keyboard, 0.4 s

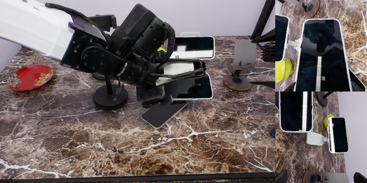R 281 252 389, -64 48 59, 5 -75 66, 94. L 68 306 370, 56 67 48, 6 55 -83, 76. Camera 435, -1 66 75, 100 1 0

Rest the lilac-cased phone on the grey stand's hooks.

R> r1 s1 L> d13 f12 w30 i8 e8 l1 x15
